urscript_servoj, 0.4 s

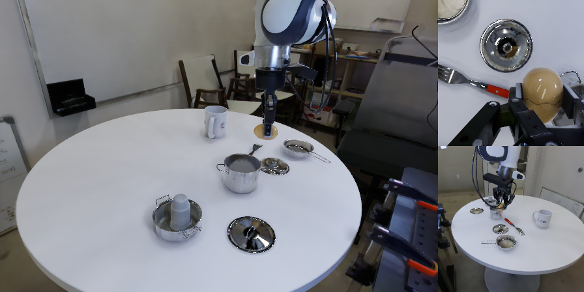R joints -18 21 10 -126 -2 140 -38, 517 -64 125, -12 6 -99, -52 85 12, 44. Camera 228 539 414, 53 -71 -46, -79 -61 5
servoj([-0.3149, 0.3707, 0.1696, -2.2034, -0.0382, 2.4434, -0.6715])
rq_move(126)

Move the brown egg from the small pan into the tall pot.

servoj([-0.1842, 0.2895, 0.1678, -2.3014, -0.0339, 2.5439, -0.3123])
rq_move(244)
